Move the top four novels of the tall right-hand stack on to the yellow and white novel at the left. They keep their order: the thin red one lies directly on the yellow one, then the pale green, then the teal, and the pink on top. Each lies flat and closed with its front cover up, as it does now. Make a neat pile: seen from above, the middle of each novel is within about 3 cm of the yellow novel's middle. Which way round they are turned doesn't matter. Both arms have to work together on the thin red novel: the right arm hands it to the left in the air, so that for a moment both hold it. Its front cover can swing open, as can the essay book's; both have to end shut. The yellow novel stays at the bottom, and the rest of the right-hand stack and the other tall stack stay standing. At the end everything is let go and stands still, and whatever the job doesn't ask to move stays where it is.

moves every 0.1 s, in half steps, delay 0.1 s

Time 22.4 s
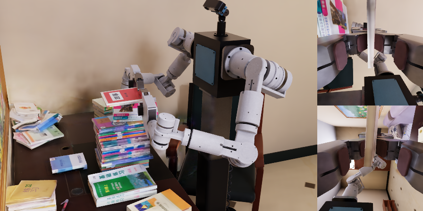C520 R477645688520500402500600500017e501677856 L479646680480490597503401490017e581665566

hold
hold
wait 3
R499500502500498500540
R499500502500498500540
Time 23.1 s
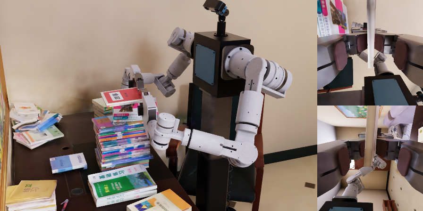C520 R477645688520500402500600500032e501677856 L479646680480490597502401490017e581665566

R497500503500500500540
R500500506500500500540
R498500510501500498525
R497500514501500498509
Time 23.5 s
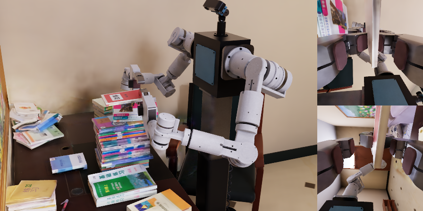C520 R477644689520500402500600500096e501677856 L479646680480490597502401490017e581665566

R493502523 L502502488
R492502533 L504502478
R486500561 L508504456
R480502582 L513506437
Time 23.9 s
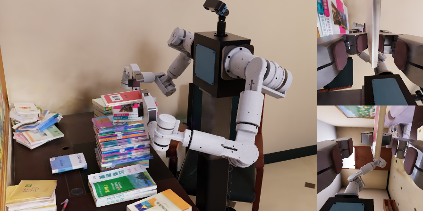C520 R476644696520500402500600500101e503676861 L479646676480490597502401490017e582665565

R476502593 L515508425
R476502600 L519512420
R474500605 L523520426
R470498608502502501500 L528526431
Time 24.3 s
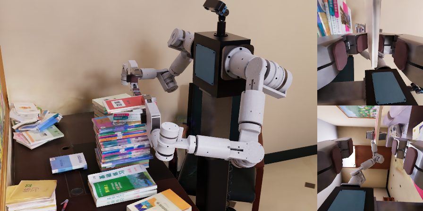C520 R472644716521500402500600500101e509672872 L483649661480490597503401490017e586662561

R470494610502504501500 L541544436496496499500
R471494613500504500500e535476545 L553560439494496498500
R470494615500504500500e532476540 L566576443496496499500e567514497
R468492614500504500500 L570582449496494499500e574520502
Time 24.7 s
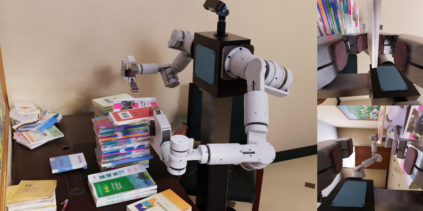C520 R466643740519500402500600500101e516666882 L494659647478492597503400493017e596662558

R470492610500504500500 L574586451495494496500
R471492607501504498500 L574586451495494496500
R475494589 L575586453495496496500
R481494574500504500500 L576586451497496497500
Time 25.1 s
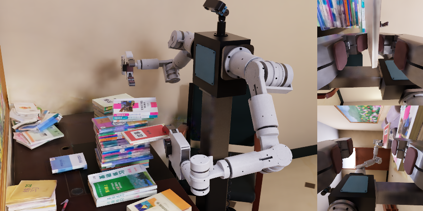C520 R460641763516501401501600501101e520660890 L510677636474496596502400496017e611664558

R486494550 L574584451497494497500
R492496533 L573586453495494496500
R496496518 L573584453494494498500
R498498506 L572584450494494498500
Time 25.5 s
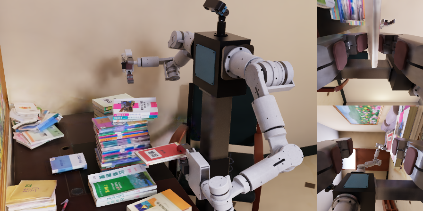C520 R458641772515501401501600501101e521657893 L526696626470500595501400500017e621664559

L560582460495496496500e512512513
L545578470493496495500e501514513
L523572483489496496500
L509570493487498495500
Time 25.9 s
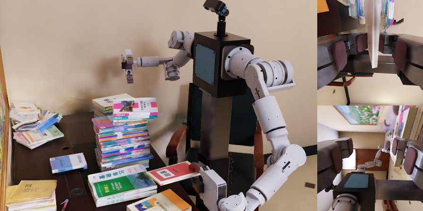C520 R458641772514501401501600501101e521657893 L538714617467507594498400506017e624666561

L505558498489500496500
L502548501491500497500
L500534500493500497500
L500522500
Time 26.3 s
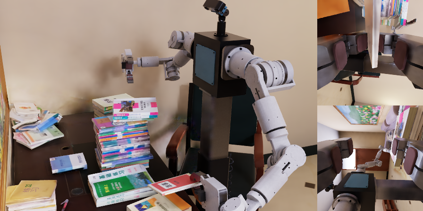C520 R458641773515501401501600501101e521657893 L539726617467515593495401515017e624666561

L500510500
hold
hold
hold
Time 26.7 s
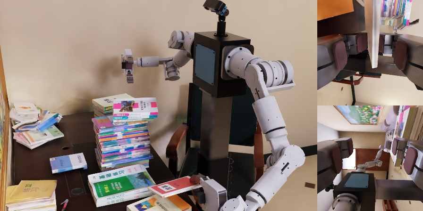C520 R458641773515501401501600501101e521657893 L539728617467517593494401516017e624666561

L499508502491500497500
L499518504485500494500
L504528506478502492500
L502536507472502490500
L504532506471502491500
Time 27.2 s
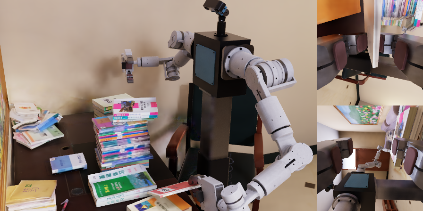C520 R458641773515501401501600501101e521657893 L537732618468530590490405528017e631663560

L505528504474500490500
L507526503474500490500
L507526503474502490500
L506520502479502492500
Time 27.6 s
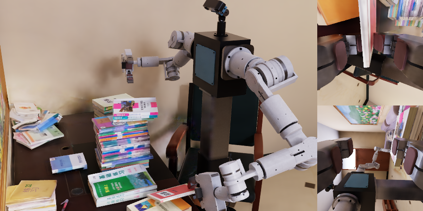C520 R458641773515501401501600501101e521657893 L537738619471548583484412545017e639657557

L503514499484500496500
L502508501493500497500
L504502501
hold
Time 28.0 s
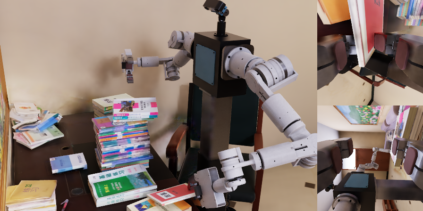C520 R458641773515501401501600501101e521657893 L538741619473558577481419555017e642652555

hold
hold
L498500499500500500540
L496500499500500500540
L496500499500500500540
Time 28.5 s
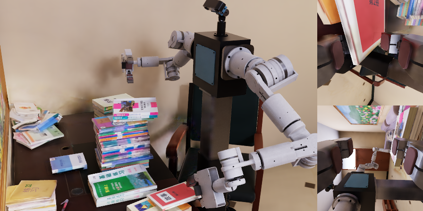C520 R458641773515501401501600501101e521657893 L538741619473559576481419555052e641652555

L498500499500500500540
L498498499500500500523
L499500497500500500507
L505500493494506500500
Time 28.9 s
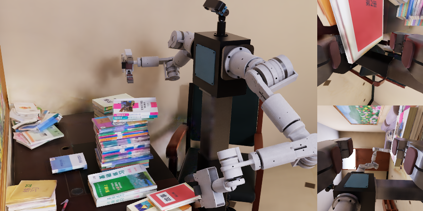C520 R458641773515501401501600501101e521657893 L537741619473558577481419555098e641652555

L509500486486510497500
L514500480481514495500
L519500477477520493500
L519498473479518494500
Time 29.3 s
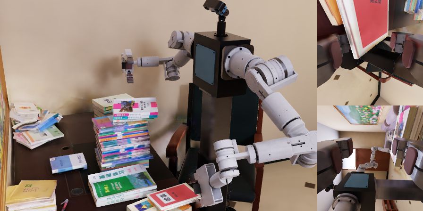C520 R458641773515501401501600501101e521657893 L540741615482568571484426566101e638647551

L514498467480514497500
L517498453490508498500
L522498440
L516488446504498501500
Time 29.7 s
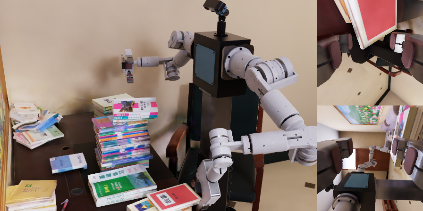C520 R458641773515501401501600501101e521657893 L544741607489575565489434574101e634641547

L511472464510498502500
L504440482526496503500
L499412497538494508500
L486406508540492508500
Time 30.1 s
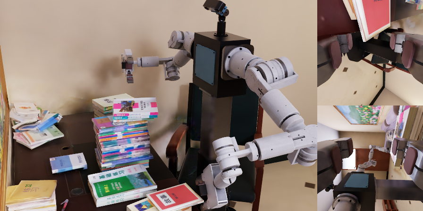C520 R458641773515501401501600501101e521657893 L547731601487565575489424564101e634640547

L484408515538492508500
L466424545531494507500
L454440572526496505500
L445448597523498507500
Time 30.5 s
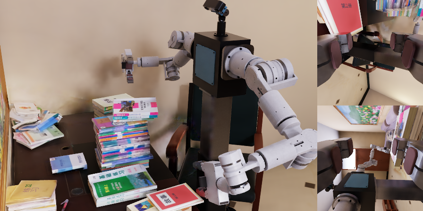C520 R458641773515501401501600501101e521657893 L542713608480542588491409541101e632646549

L437454611521498506500e484562532
L438454616521498506500e480566537
L436452615521498508500
L436452615521500506500
